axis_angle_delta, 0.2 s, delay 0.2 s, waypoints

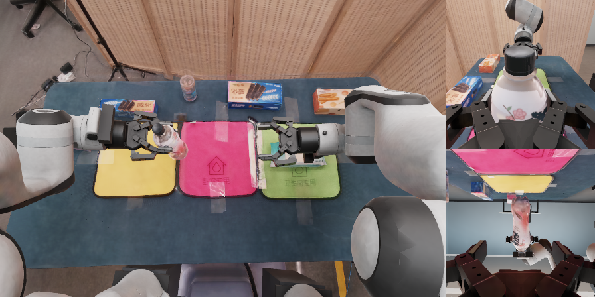R 457 -76 194, -6 98 -17, -100 -6 0, 85. L 433 183 233, 12 -96 -25, -99 -12 -3, 62. Camera 193 17 838, 34 2 -94, 8 -100 1

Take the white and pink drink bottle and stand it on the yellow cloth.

right position: -0.4 -0.8 -0.3; rotation: -0.48 0.06 0.88 1.9; gripper: 8.5
left position: -1.2 13.2 -1.4; rotation: 0.37 0.54 -0.75 2.7; gripper: 2.2
